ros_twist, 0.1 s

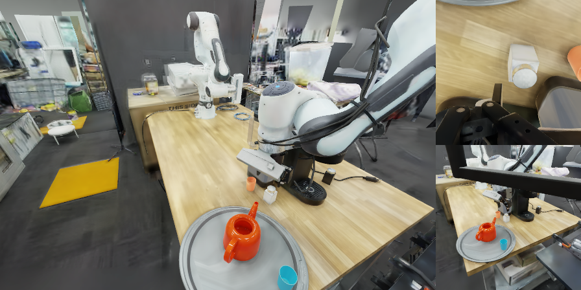R 549 290 112, 11 -21 -97, 94 33 4, 79. Camera 204 675 531, 77 -40 -50, -45 -89 1

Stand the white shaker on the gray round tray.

twist: {linear: {x: 0.006, y: -0.011, z: -0.058}, angular: {x: 0.04, y: -0.02, z: -0.09}}
gripper: {position: 0.079}
